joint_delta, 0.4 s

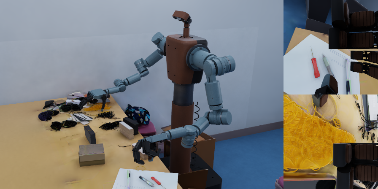R joints 133 -63 -134 -45 28 -16 13, 570 -333 22, 5 5 -100, -98 21 -4, 140, tips -81 -47 123, -124 -202 94, -99 -215 89, -14 -81 60, 5 -92 53. L joints -82 -76 -123 85 -115 -26 -47, 501 597 106, 2 44 -90, 88 41 22, 46, tips -74 76 107, -79 131 114, -56 143 112, -12 83 61, 8 91 52. Camera 937 1743 893, -32 -88 -34, -94 34 0

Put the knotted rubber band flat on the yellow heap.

R445515542438506515464505i500500500m500500500r500500499l500500500 L500500500500500500500502t500501500i500499500m500499500r500500500l500500500
